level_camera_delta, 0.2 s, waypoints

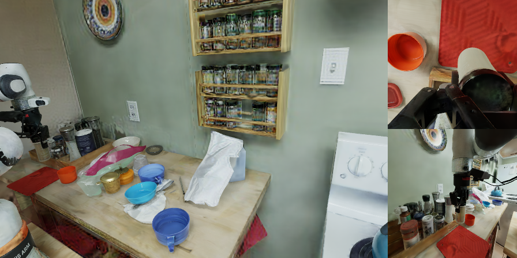R -696 370 914, 2 100 0, -92 2 39, 48. Camera 527, -3 35 94, 100 8 0

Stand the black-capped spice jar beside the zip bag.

R532497459499490503460
